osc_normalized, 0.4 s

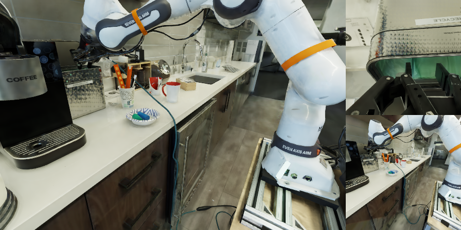R 859 190 220, 61 -5 -79, 8 100 0, 40. Camera 86 637 351, 48 -77 -41, -84 -55 5

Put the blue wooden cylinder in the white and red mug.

[-0.578, -0.137, -0.085, 0.008, 0.087, -0.002, 0.10]
